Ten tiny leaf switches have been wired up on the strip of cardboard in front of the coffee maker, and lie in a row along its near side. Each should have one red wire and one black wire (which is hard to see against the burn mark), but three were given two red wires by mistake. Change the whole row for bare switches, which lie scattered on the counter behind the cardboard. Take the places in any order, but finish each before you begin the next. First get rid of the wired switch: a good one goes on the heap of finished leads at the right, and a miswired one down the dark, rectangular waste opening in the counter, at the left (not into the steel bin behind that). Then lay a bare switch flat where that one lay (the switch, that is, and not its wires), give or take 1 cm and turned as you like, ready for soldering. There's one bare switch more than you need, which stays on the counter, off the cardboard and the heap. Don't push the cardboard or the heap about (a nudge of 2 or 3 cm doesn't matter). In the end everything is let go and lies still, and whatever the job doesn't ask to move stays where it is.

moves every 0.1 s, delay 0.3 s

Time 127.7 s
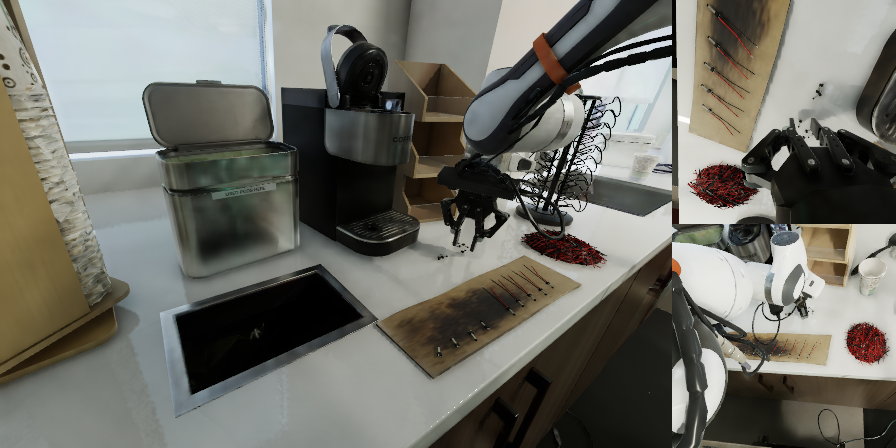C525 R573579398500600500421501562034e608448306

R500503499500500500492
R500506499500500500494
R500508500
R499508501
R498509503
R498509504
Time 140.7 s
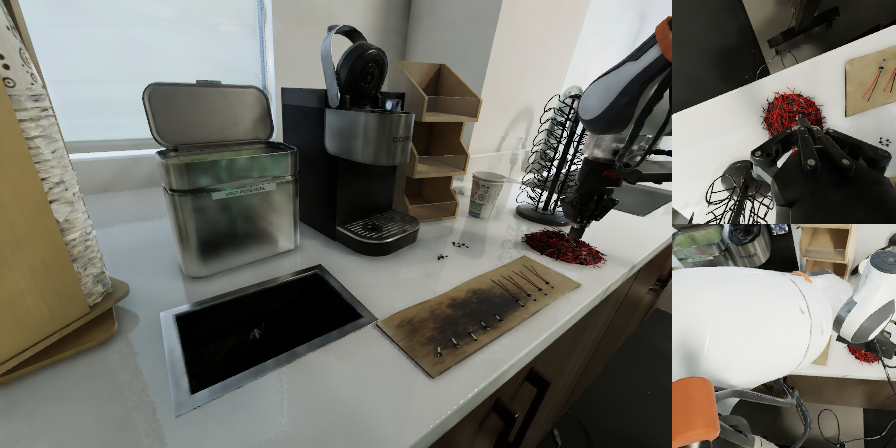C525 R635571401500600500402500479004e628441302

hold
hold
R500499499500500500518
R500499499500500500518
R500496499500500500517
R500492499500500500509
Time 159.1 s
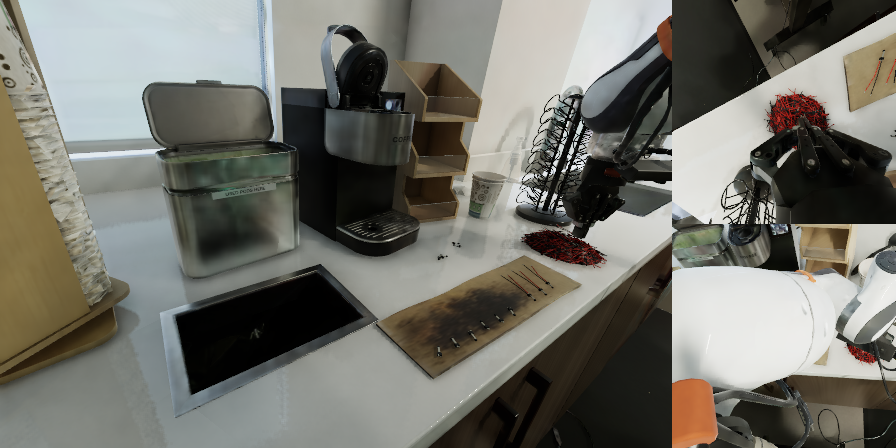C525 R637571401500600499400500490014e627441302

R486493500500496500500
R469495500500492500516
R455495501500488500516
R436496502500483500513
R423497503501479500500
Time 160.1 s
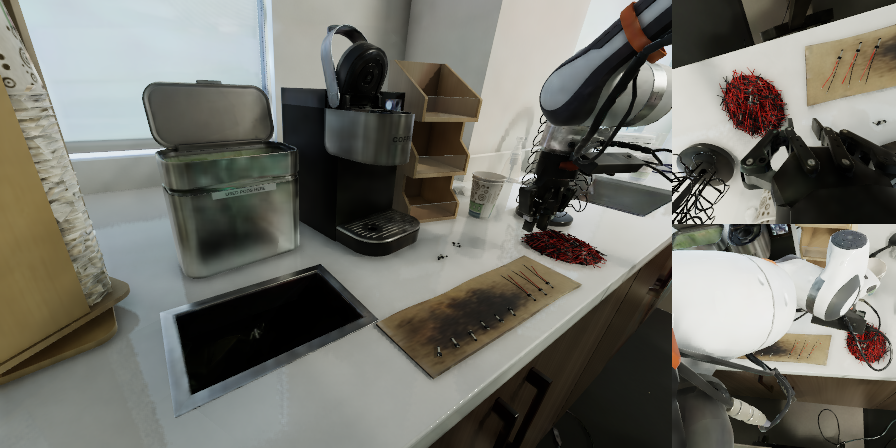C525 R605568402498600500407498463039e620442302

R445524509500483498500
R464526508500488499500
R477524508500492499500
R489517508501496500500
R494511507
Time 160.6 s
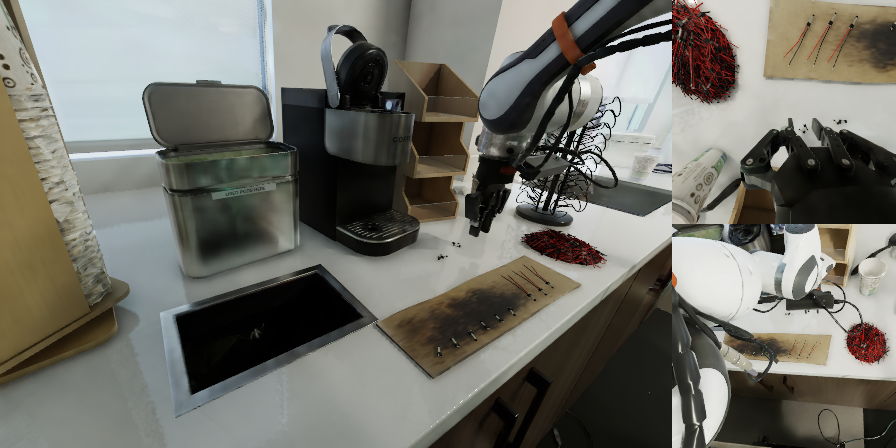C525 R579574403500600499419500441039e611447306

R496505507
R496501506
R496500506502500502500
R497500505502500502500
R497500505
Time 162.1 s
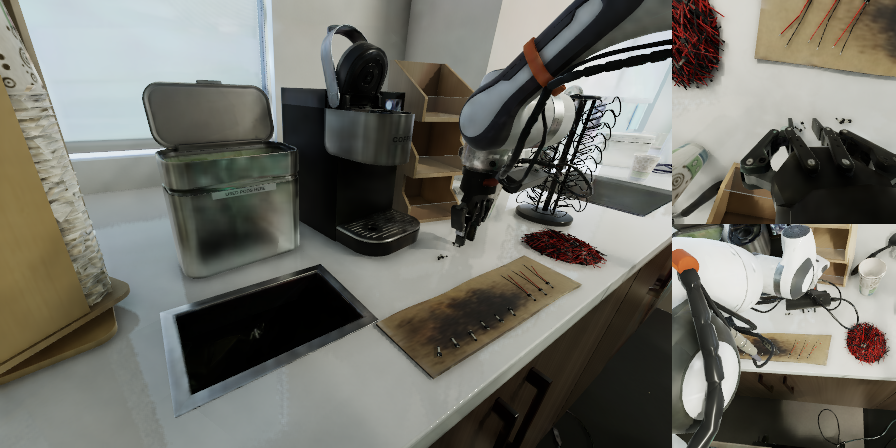C525 R576579405500600499421500438039e608450310

R500505498500500500495
R500508498
R500508498
R501507499
R501506499
R501504499
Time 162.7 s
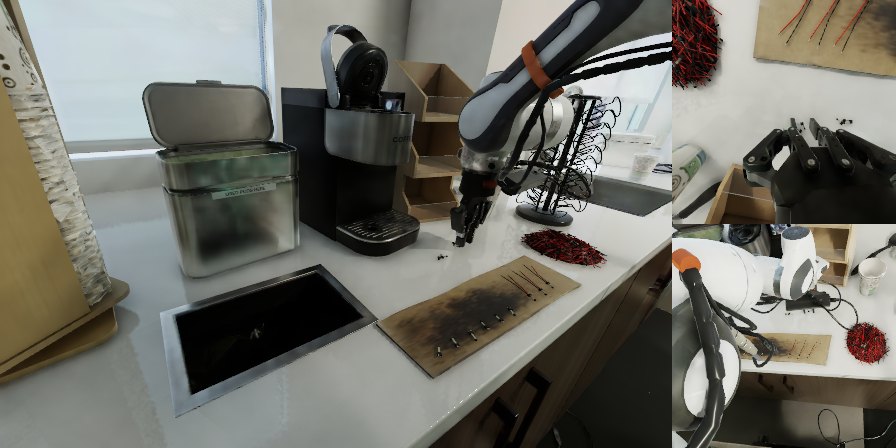C525 R576581405500600499422500438031e607451311

R501502499
hold
hold
hold
hold
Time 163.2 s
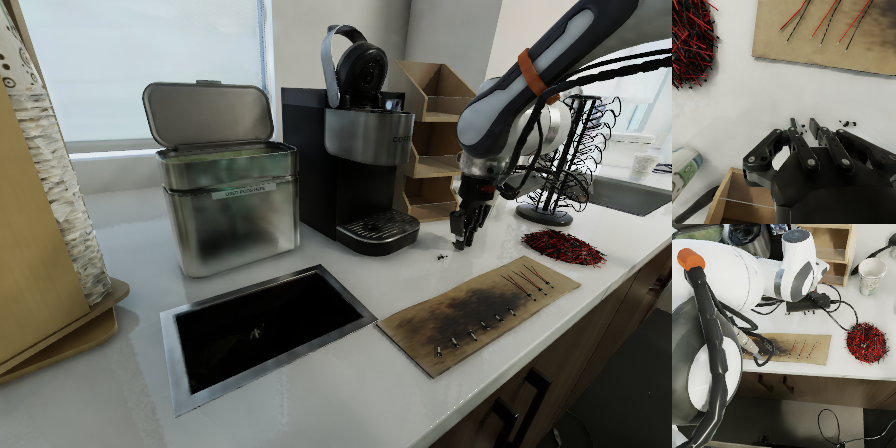C525 R576582405500600499421500438031e607452312

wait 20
R500500499500500500469
R500500500500500500469
R500500500500500500472
R500500500500500500481
R500500500500500500491
R500499500500500500494
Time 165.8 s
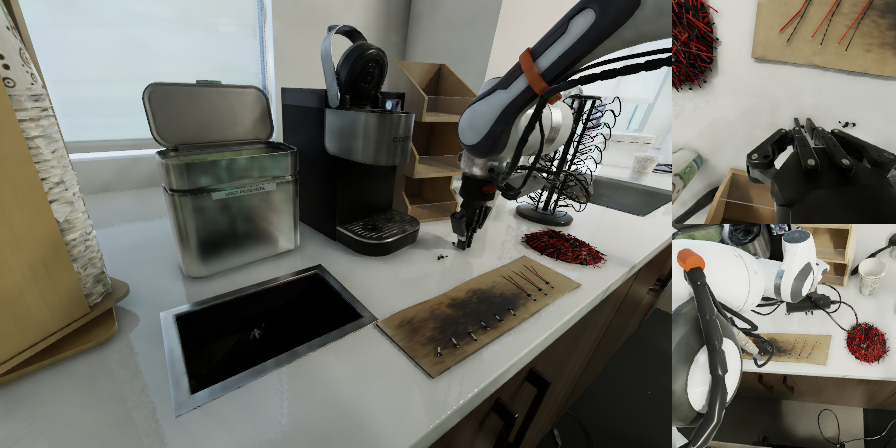C525 R576582405500600499421500438009e607451311

R500499500500500500494
R500499500500500500494
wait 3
R500496500
R500491500
R500482497
R501474494500501499494
R503476480499504499494
R506480467499507498494
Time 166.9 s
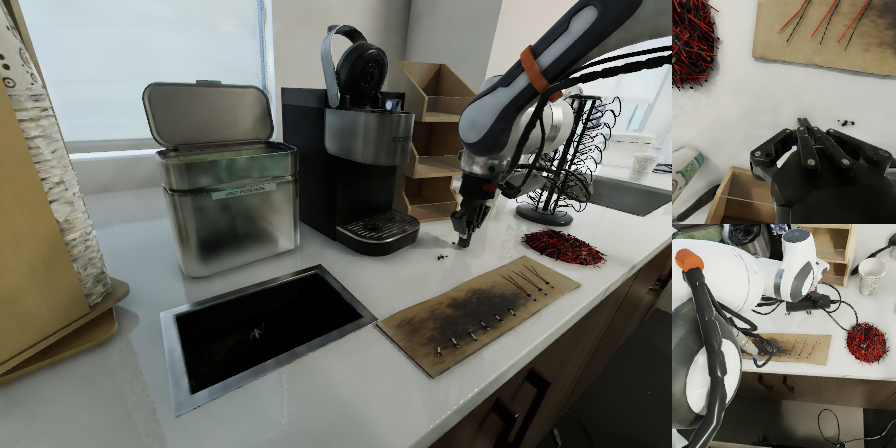C525 R576581405499600500421500438006e608450310

R509488445498513497494
R512493429499517497494
R513496416500521497494
R515496408501523498494
R515496407501523499494
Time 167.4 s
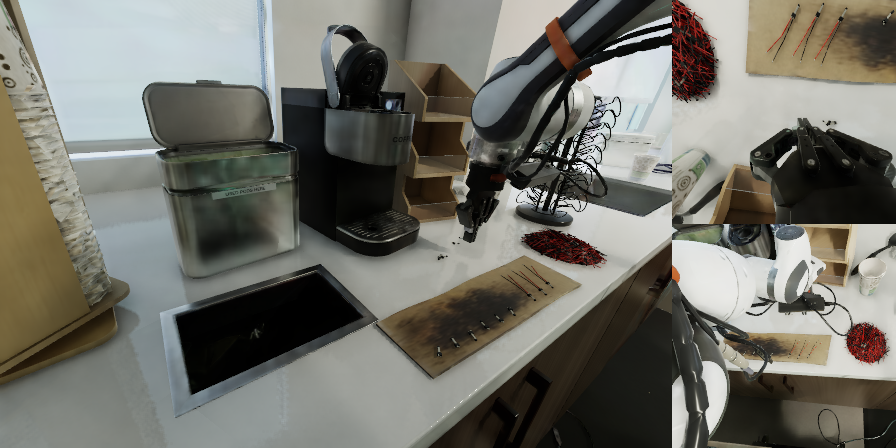C525 R576575394499600499416498445006e613444302

R515495409501523500494
R513498423501520500494
R511502436502518501494
R507506457502513501494
R505510474502509500494
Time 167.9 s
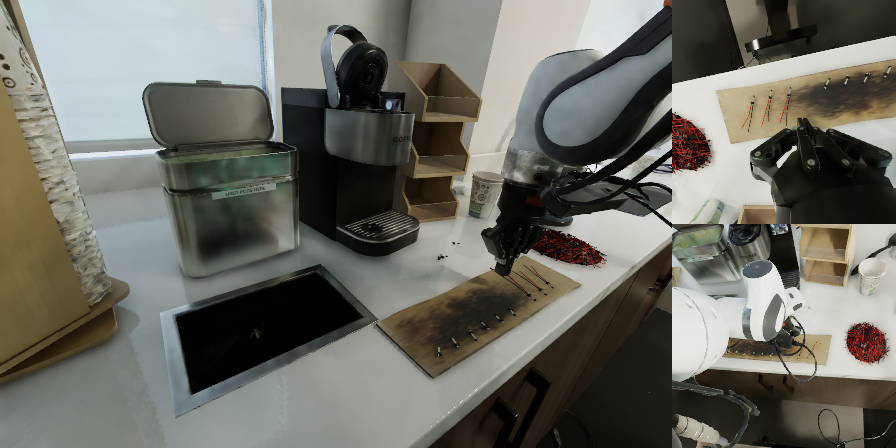C525 R580576362501600498405500468006e625436288

R503510489501506499494
R501509498501504499494
R499507503501503499494
R498506505501503499494
R498505505501503498494
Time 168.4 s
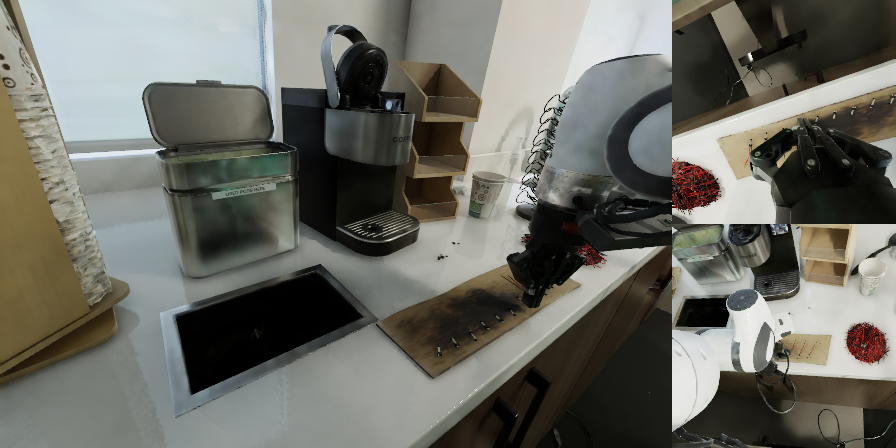C525 R582579350499600498403499477006e632434281

R498505505501503498494
R498505506501503498494
R498505506501503498494
R498504506501502498494
R498504506
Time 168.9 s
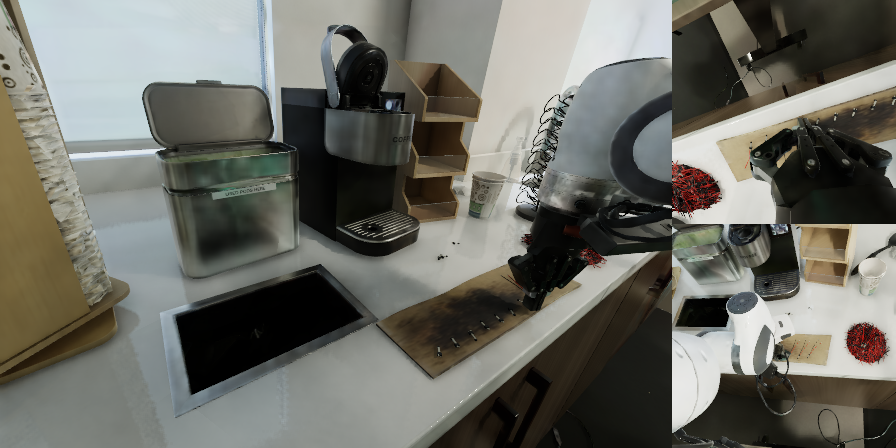C525 R582579350499600499403498478006e632434281

R499503506
R499501506
R500500505
R500499503
hold
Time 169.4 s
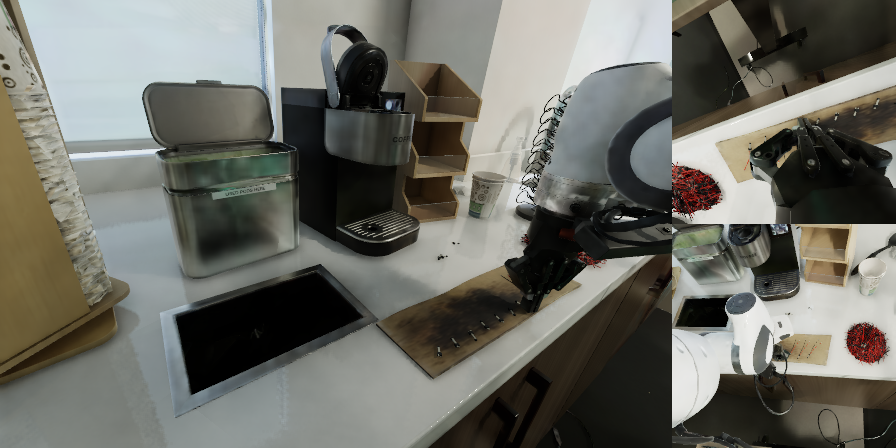C525 R581580350500600500402500480006e630434282

hold
R501499499
R501499498
R501499498
R501499498
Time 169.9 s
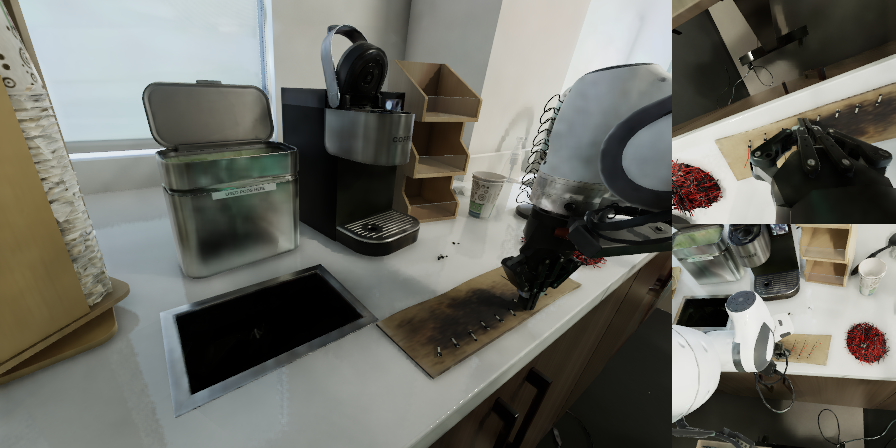C525 R581580351500600500402500480006e629434283

R501499498
R501499498
R501499498
R501499498
R501499498
R501499498
R501499498
R501499498
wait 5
R500499500500500500517
R500500500500500500517
R500495500500500500516
R500491500500500500507
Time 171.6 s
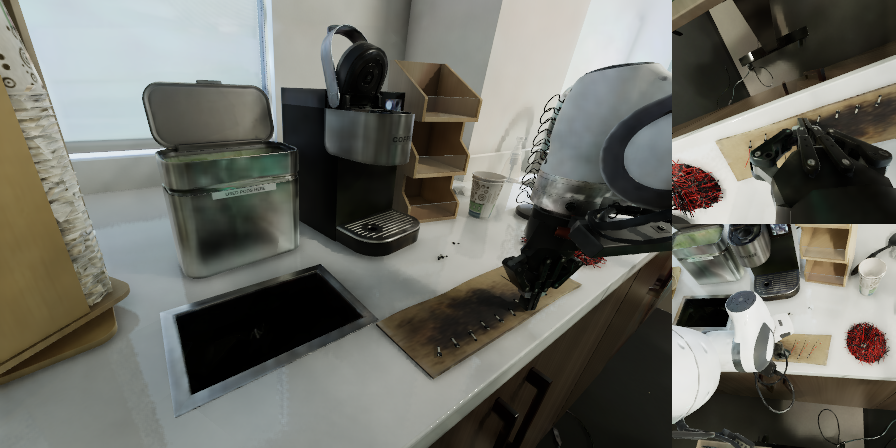C525 R581580351500600500402500480006e630434282

R502487502
R503484505
R511488514
R519492522
R521499526
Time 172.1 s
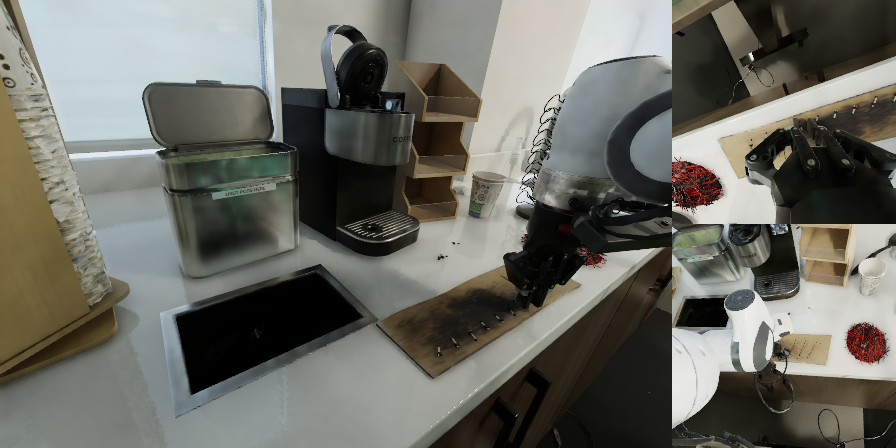C525 R582578351500600500402500479023e632434281

R520505526
R512510519
R505514514
R500515511
R498515511
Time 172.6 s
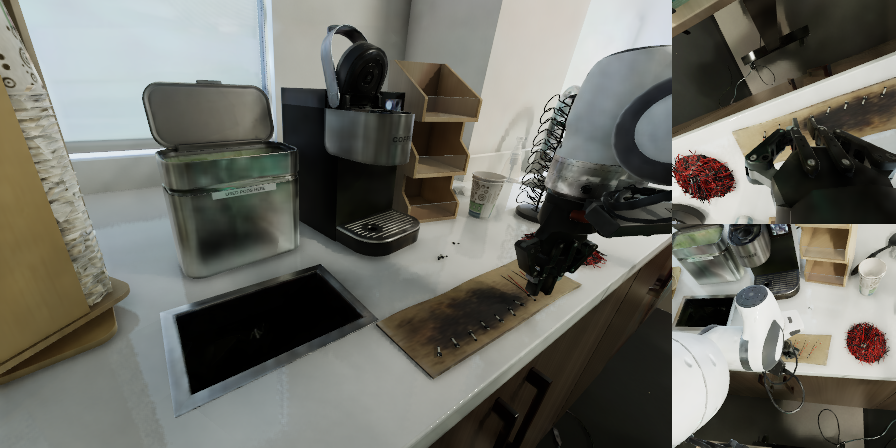C525 R588576356499600500402499480023e634433280

R496513512
R496512513
R495510513
R495509512
R495508512
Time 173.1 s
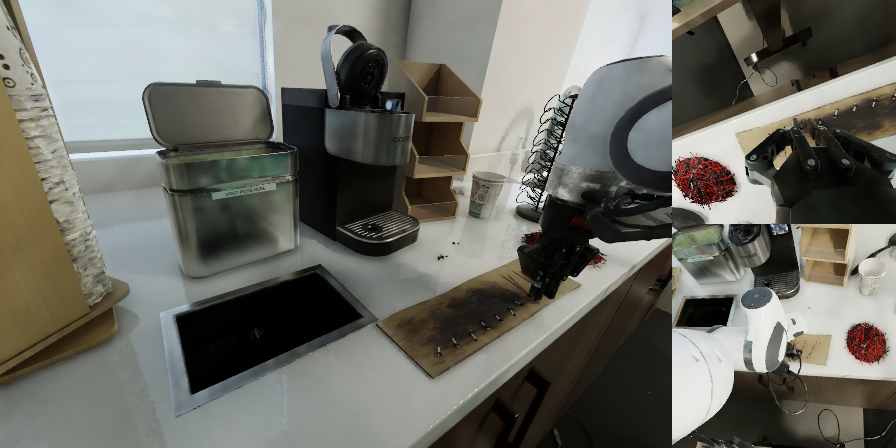C525 R590578355501600499402501480023e633434282

R495507512
R495507512
R495507512
R496507510
R497506507
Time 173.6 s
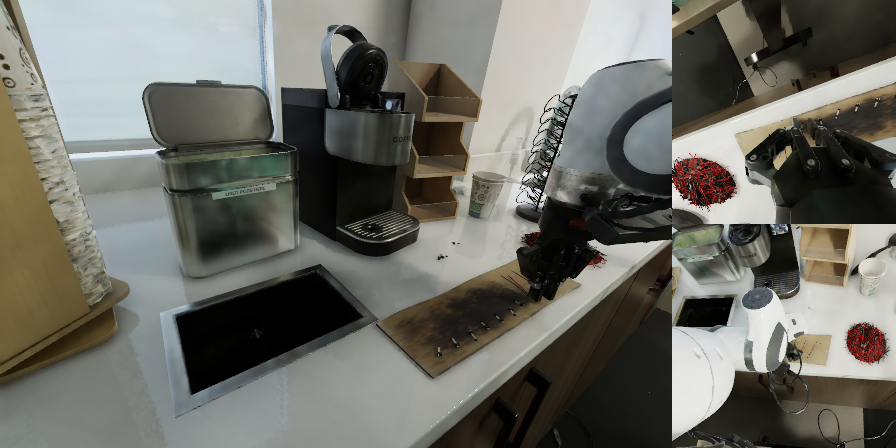C525 R589579356501600499402500480023e632434283

R498503503
hold
R499498499
R500499498
R501499499
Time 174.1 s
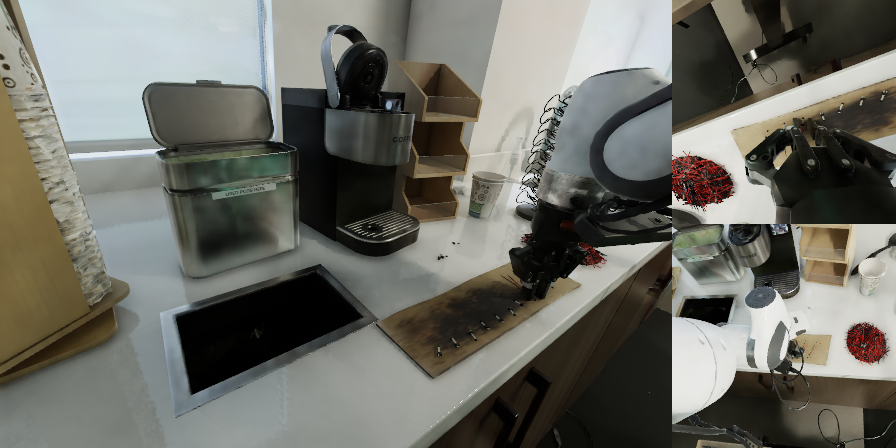C525 R588581359501600500402501479023e629435285

R501499499
R501499499
R500499498
R500499498
R500499498
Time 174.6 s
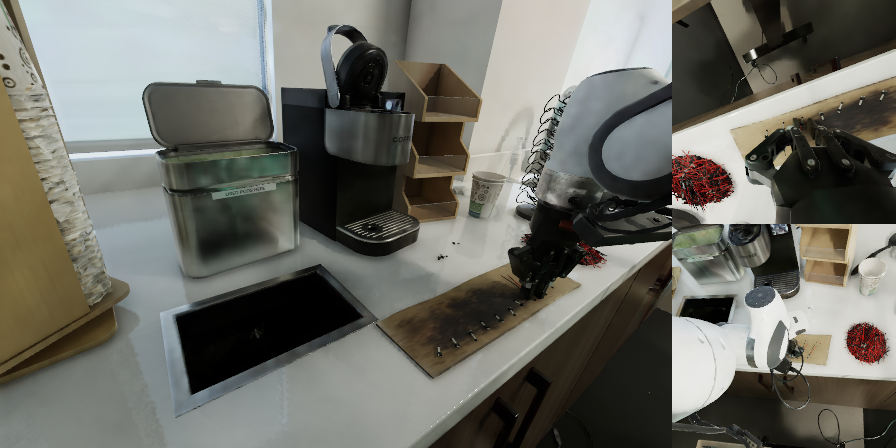C525 R588581359501600500402501480023e629435285

R500499498
R500499498
R500499498
R500499498
R500499498
R501499498
R501499498
R500498499
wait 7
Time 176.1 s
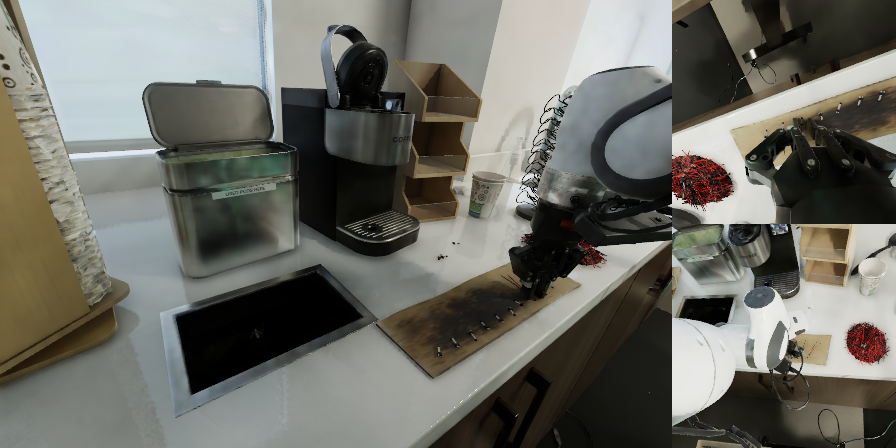C525 R588580359500600500402500479023e629435285

R501501500499500500477
R501501500499500500477
R501501500499500500480
R501501500500500500489
R501496500
R500492500
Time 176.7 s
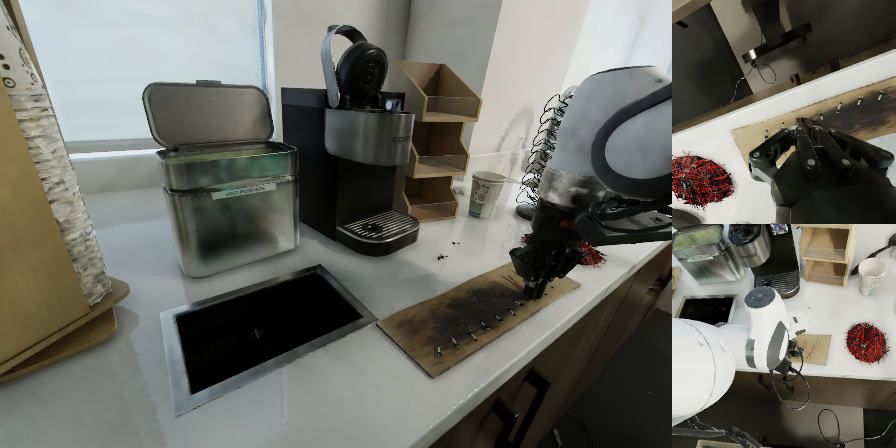C525 R588580359500600500402500480004e630434285

R501478501
R503466502
R511459510
R519457518
R534467531
R546478541
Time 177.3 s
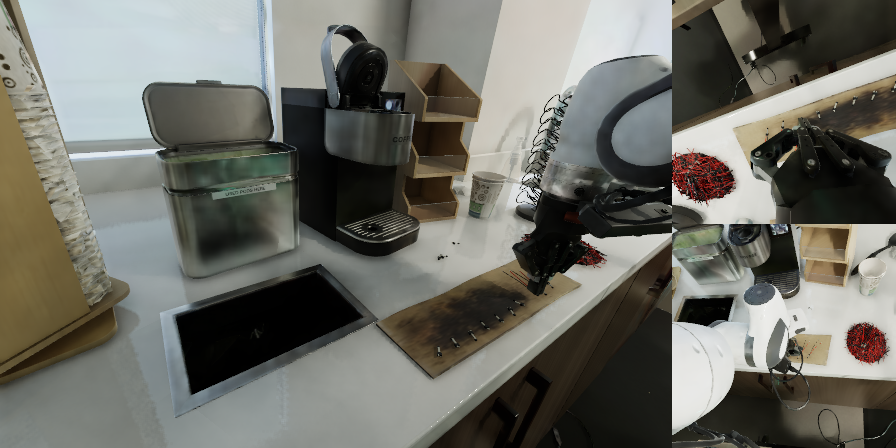C525 R589575359499600499402499479004e633434282

R559489553
R566496560
R569500565499498497496
R568504568499499497496
R564507568498498496496
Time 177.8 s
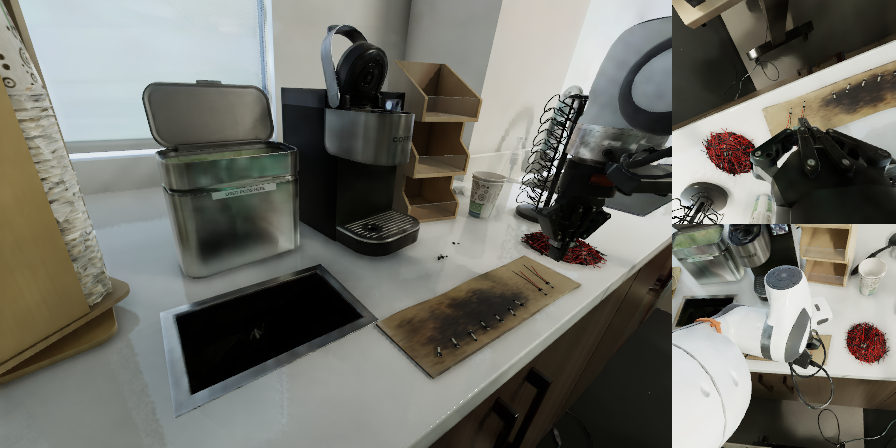C525 R605565372497600501402498481004e639434280

R560509566498498496496
R549513557498498496496
R540517549498498496496
R526519535498498496496
R516520525499498496496
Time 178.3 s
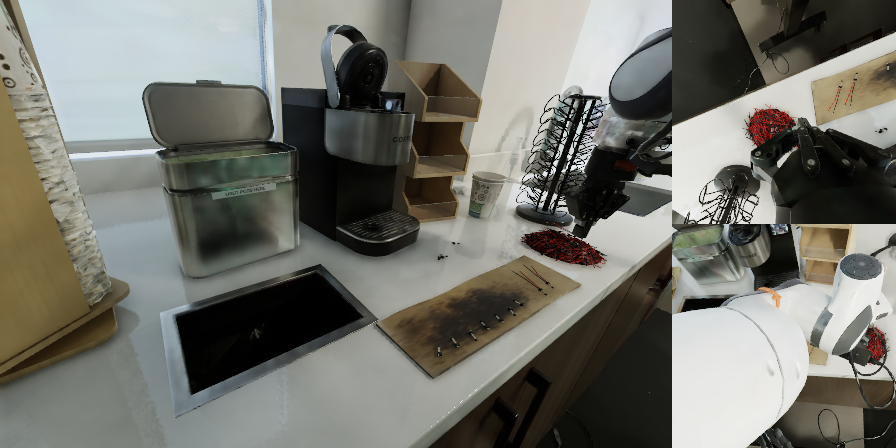C525 R629564392497600501402497482004e634436290

R508515517499498497496
R504510513499498497496
R503506512
R502504511
R502503509
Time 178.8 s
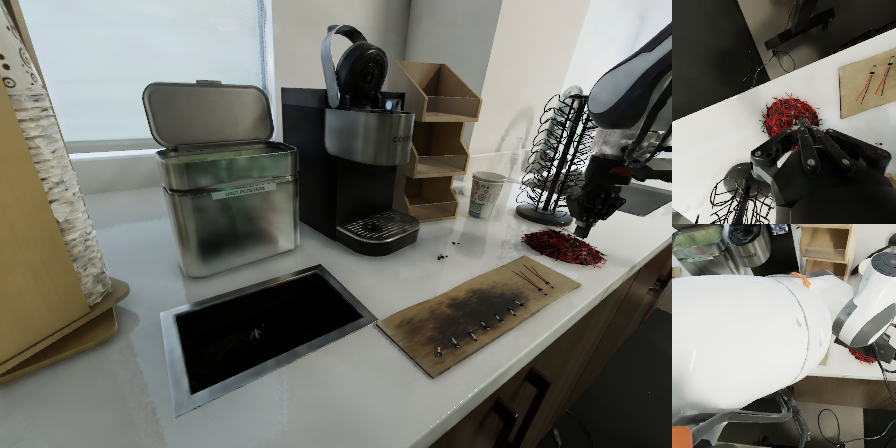C525 R635570398499600499402498481004e629439299

R502503509
R502503507
R501503505
R501502503
hold
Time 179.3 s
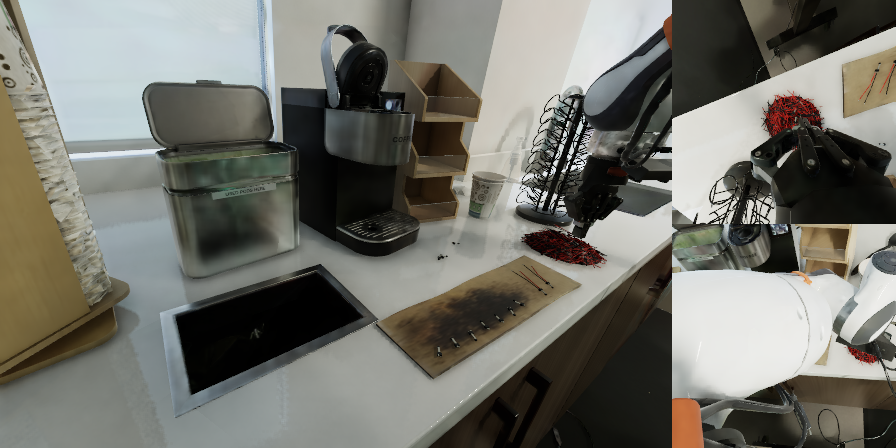C525 R636570400500600500402500480004e628440301

hold
R499499498
R499498498
R499499498
R499499498
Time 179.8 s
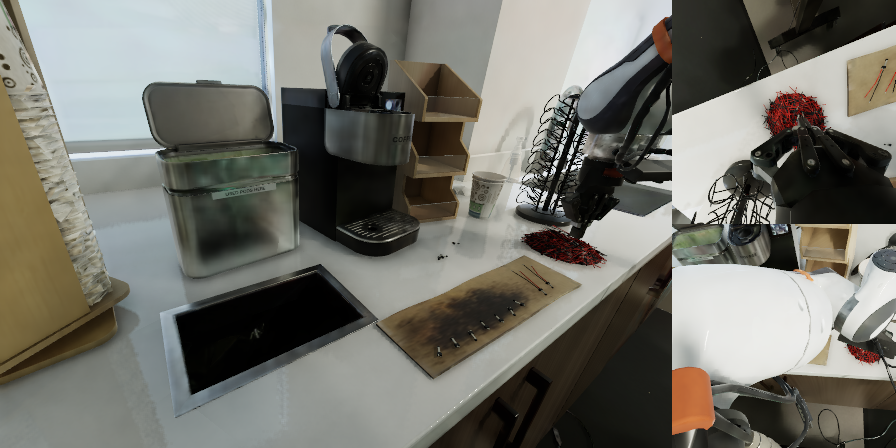C525 R636571401501600499402500480004e627441303

R499498498
R499498498
R499498499
R499498499
R499498499
R499498499
R499499499
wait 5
R500500498500500500519
R500500498500500500519
R500497499501500500517
R500493499501500500509
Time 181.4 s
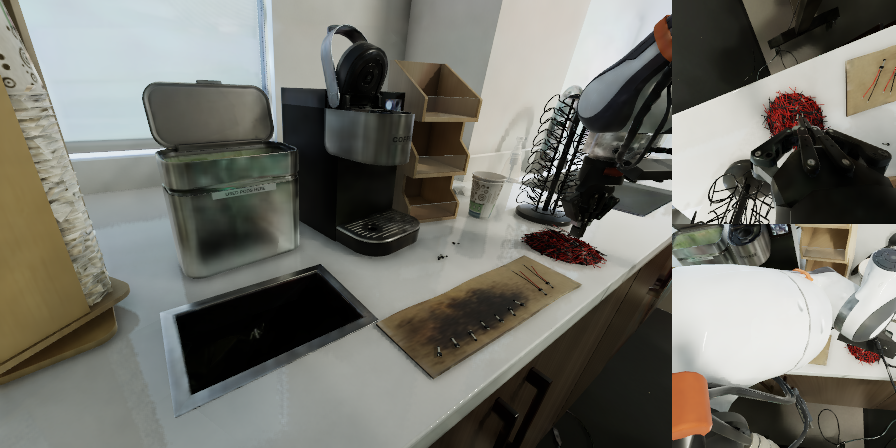C525 R636570401500600499402500480005e627441302

R494493501501497500500
R488494501500493500500
R472496503500483499512
R458498505500475499512
R439499509500464499509
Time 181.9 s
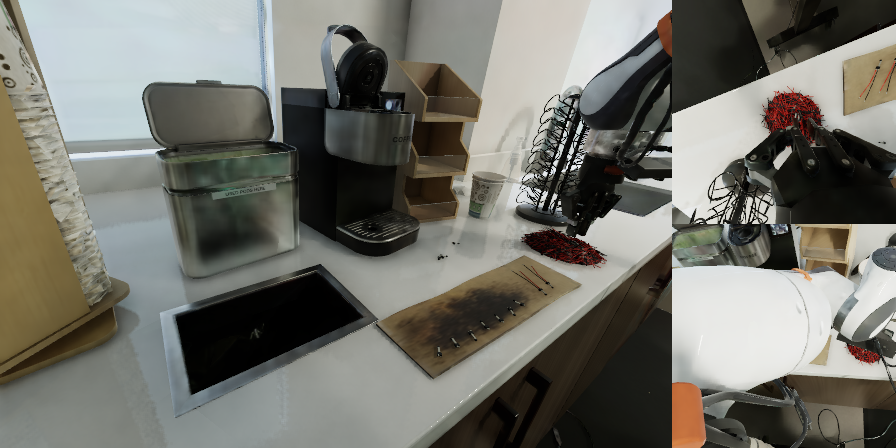C525 R634569401499600500402499478023e627440301

R426500513500456498500
R419500517500451498500
R417503520501449497500
R419510522501449496500
R420517523500449496500
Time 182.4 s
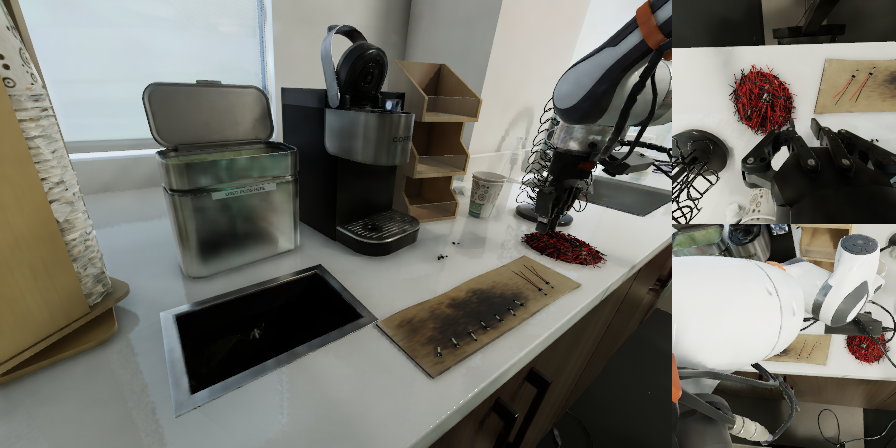C525 R610567401497600500421498439035e623441301

R431526522500455496500
R441532522500461496500
R460535521500471496500
R473534519500479497500
R486528517500487497500
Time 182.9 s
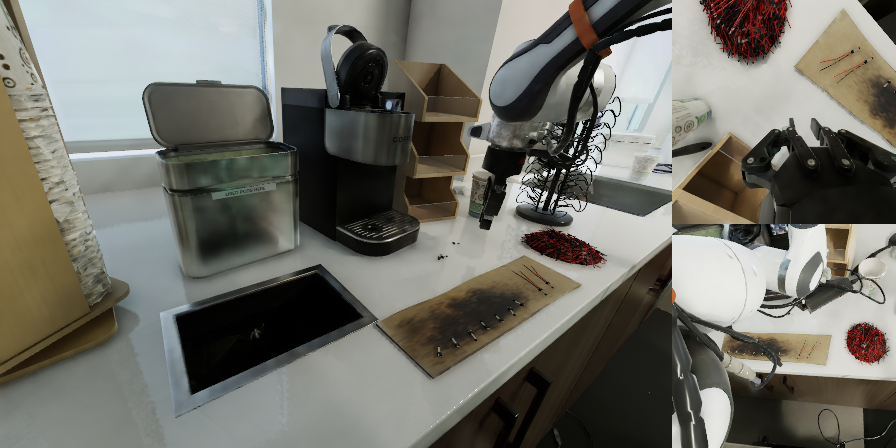C525 R579569404497600500469499405035e614445306

R494522516501493498500
R498515514501496499500
R499511513
R499509512
R498509512
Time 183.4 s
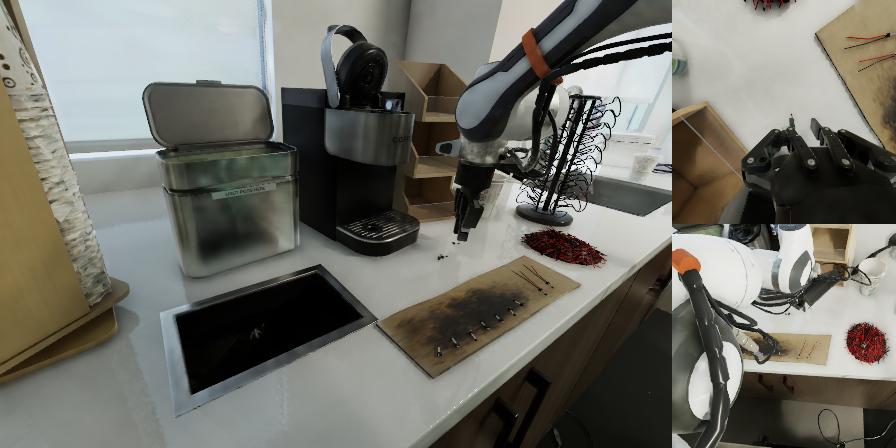C525 R573577406500600498486498401035e608450311

R498509511
R498509511
R499509510
R499507508
R500504505
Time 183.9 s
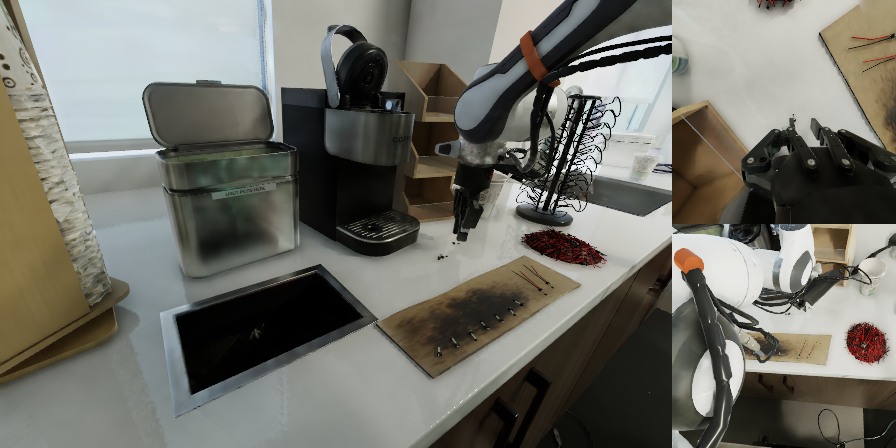C525 R573577407499600498486498401035e608451312

R500501502
hold
R500498499
R500498499
R500498498
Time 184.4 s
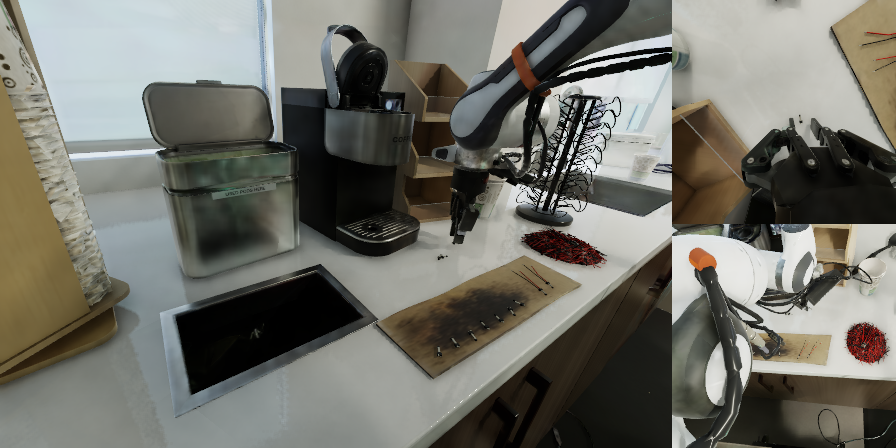C525 R573580410500600499487499401035e607453314

R500498498
R500498498
R500498498
R500498498
R500498498
R500498498
R501498498
R501499498
R501499498
R501500497
R501500497
R501501497
R501500498
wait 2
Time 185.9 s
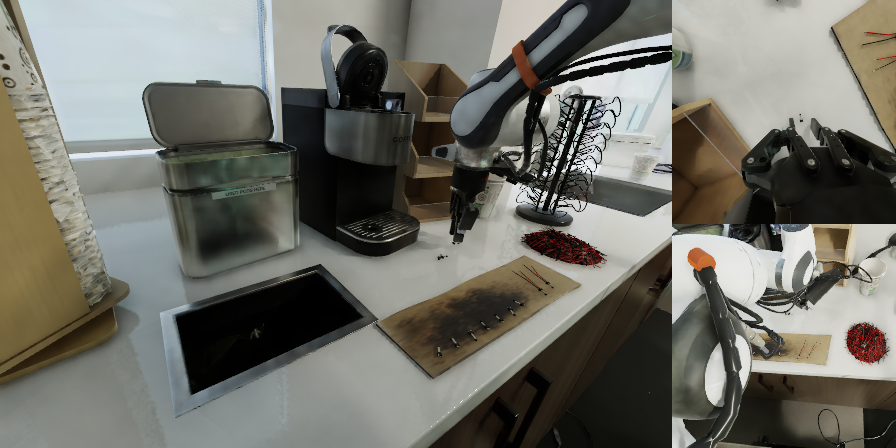C525 R573579410500600500487500401035e607453314

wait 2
R500502499500501499492
R500503499500500499492
R500506499500500500494
R500509500
R500509501
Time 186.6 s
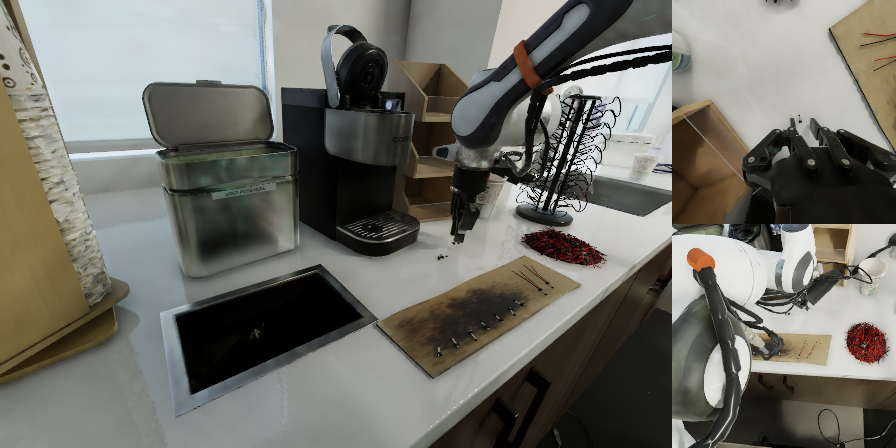C525 R573579409500600500487500401027e608453314

R499509503
R498509504
R498508504
R498507505
R498507505
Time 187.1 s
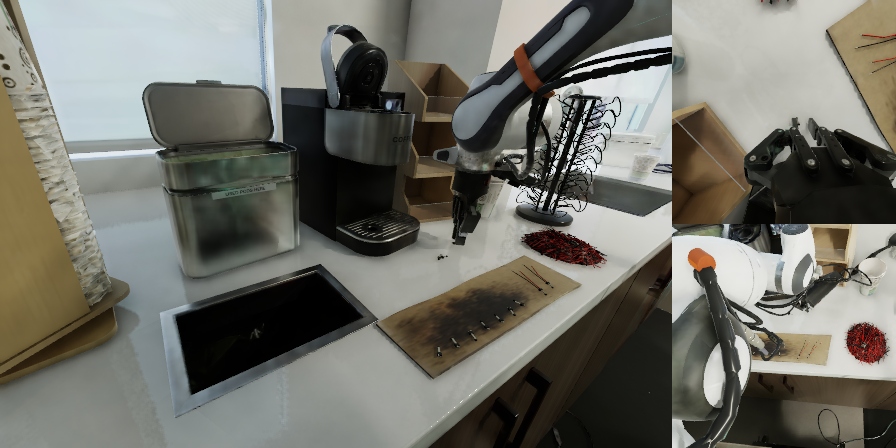C525 R574581408501600499487499401026e608453314

R497506506
R497506506
R498506505
R498505504
R498504504
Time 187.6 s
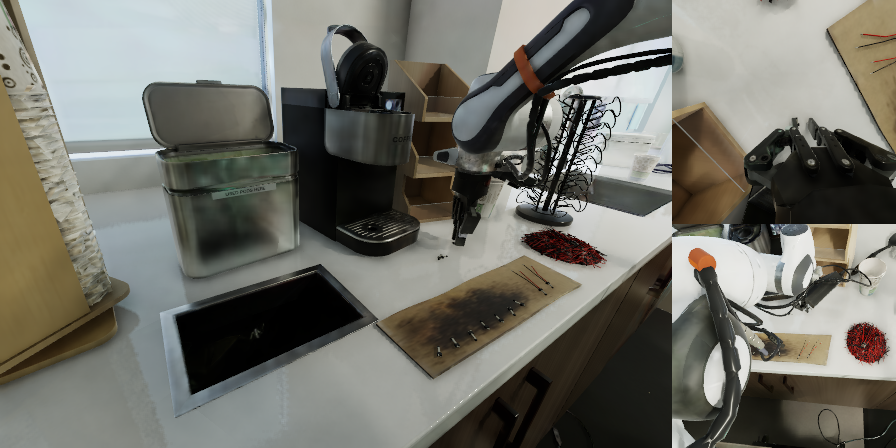C525 R573581408501600499487500401026e607453314

R498501503
R498500503
R498499503
R499500502
hold
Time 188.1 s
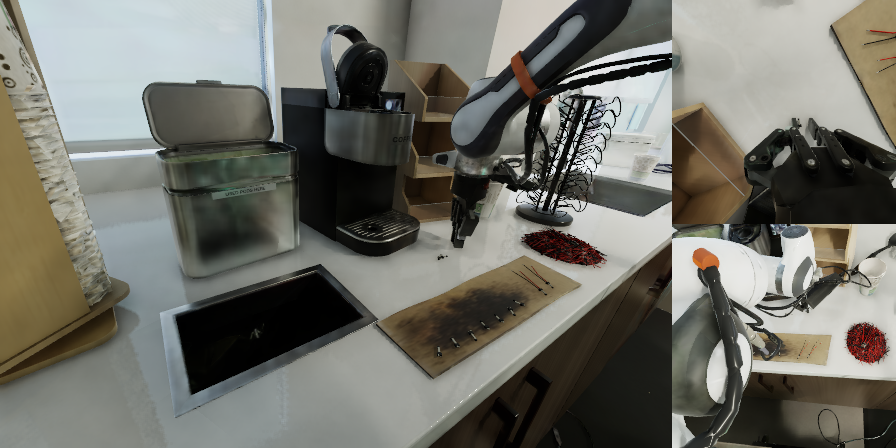C525 R573583409500600500486500401026e607454314

hold
hold
hold
hold
hold
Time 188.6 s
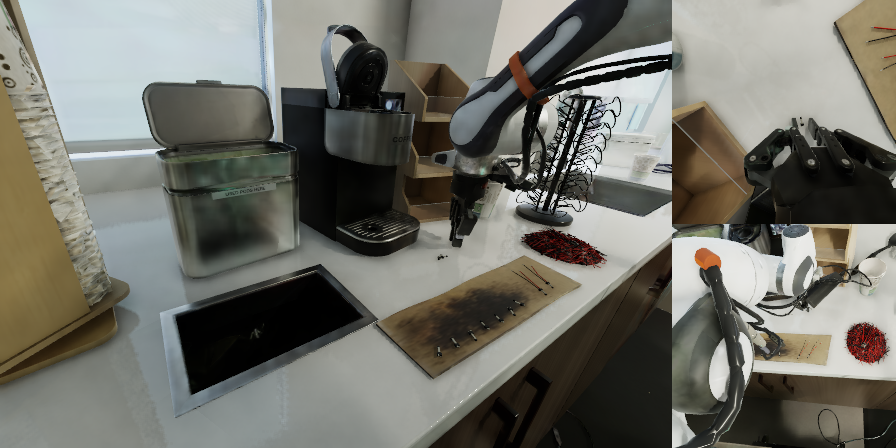C525 R573583409500600500487500401026e607454315

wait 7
R501500499500500499473
R500500499500500500473
R500500499500500500477
R500500499500500500486
R500495499500500500495
